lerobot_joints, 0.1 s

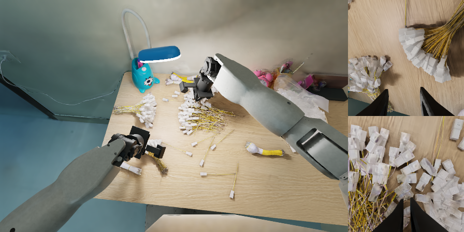R joints -41 -25 55 78 29 -29 81, 603 -48 75, -5 20 -98, 99 15 -2, 8. L joints -7 48 -30 -127 -60 26 68, 390 186 105, 42 -9 -90, -84 34 -42, 38. Torso joints -228. Base. Head 0 63. Camera 161 58 762, 45 0 -89, 0 -100 0
{"right_j1.pos": -40.9, "right_j2.pos": -25.3, "right_j3.pos": 55.3, "right_j4.pos": 77.5, "right_j5.pos": 29.2, "right_j6.pos": -29.3, "right_j7.pos": 81.1, "right_grip.pos": 9, "left_j1.pos": -6.8, "left_j2.pos": 48.2, "left_j3.pos": -30.4, "left_j4.pos": -127.4, "left_j5.pos": -60.3, "left_j6.pos": 26.2, "left_j7.pos": 68.2, "left_grip.pos": 42, "t1.pos": -227.8, "forward.pos": 0.0, "left.pos": 0.0, "turn_left.pos": 0.0, "pan.pos": 0.0, "tilt.pos": 63.0}

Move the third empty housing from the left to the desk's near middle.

{"right_j1.pos": -43.1, "right_j2.pos": -22.2, "right_j3.pos": 57.6, "right_j4.pos": 72.5, "right_j5.pos": 29.0, "right_j6.pos": -30.7, "right_j7.pos": 78.6, "right_grip.pos": 9, "left_j1.pos": -6.8, "left_j2.pos": 48.2, "left_j3.pos": -30.4, "left_j4.pos": -127.4, "left_j5.pos": -60.3, "left_j6.pos": 26.2, "left_j7.pos": 68.2, "left_grip.pos": 43, "t1.pos": -227.8, "forward.pos": 0.0, "left.pos": 0.0, "turn_left.pos": 0.0, "pan.pos": 0.0, "tilt.pos": 63.0}
